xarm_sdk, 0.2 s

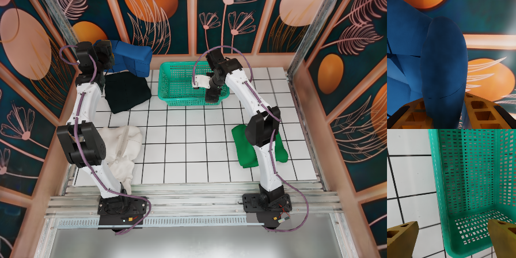R 476 -75 171, 33 24 -91, 94 -7 33, 76. L 575 345 344, 98 -9 -19, 19 -3 98, 16. Camera -165 5 946, 49 0 -87, -2 -100 -1
right.set_servo_cartesian([475.9, -74.9, 170.8, 160.3, -14.6, 90.9])
right.set_gripper_position(695)
left.set_servo_cartesian([575.5, 345.5, 344.1, 100.9, -0.8, 84.8])
left.set_gripper_position(147)

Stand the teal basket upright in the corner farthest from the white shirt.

right.set_servo_cartesian([467.5, -73.2, 161.5, 162.5, -12.5, 92.8])
right.set_gripper_position(684)
left.set_servo_cartesian([623.9, 385.2, 310.2, 99.1, 0.0, 91.2])
left.set_gripper_position(0)
